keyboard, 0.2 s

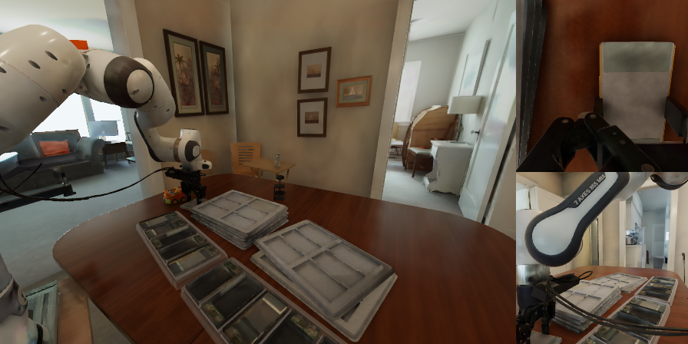R -313 421 913, -5 100 0, -88 -5 48, 62. Camera 438, 0 29 96, 100 2 0

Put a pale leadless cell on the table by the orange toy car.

> x17
